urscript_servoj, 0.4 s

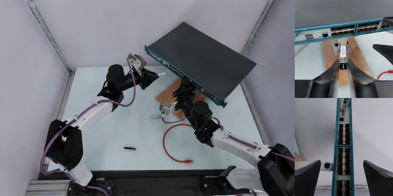R joints 35 75 37 38 13 -89, 375 -123 291, 92 39 3, -2 -3 100, 75. L joints -26 98 73 24 36 -1, 419 -5 313, 47 -88 0, -88 -47 1, 13. Camera -124 20 925, 56 2 -83, -2 -100 -3
servoj([0.6175, 1.3050, 0.6531, 0.6690, 0.2235, -1.5551]) # right
rq_move(36) # right
servoj([-0.4560, 1.7107, 1.2816, 0.4257, 0.6294, -0.0096]) # left
rq_move(216) # left

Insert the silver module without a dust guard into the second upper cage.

servoj([0.6047, 1.3041, 0.6513, 0.6708, 0.2112, -1.5586]) # right
rq_move(35) # right
servoj([-0.4560, 1.7170, 1.2907, 0.4296, 0.6273, -0.0052]) # left
rq_move(254) # left
